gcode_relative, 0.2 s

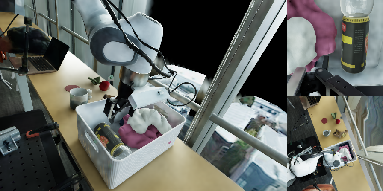R 536 -43 166, -2 12 -99, -100 -6 1, 82. Camera 286 -382 512, 62 62 -48, 77 -60 21

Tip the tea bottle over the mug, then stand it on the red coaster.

G91 G1 X-4.1 Y0.8 Z-3.6 A0.2 B-0.1 C0.0 S82.0
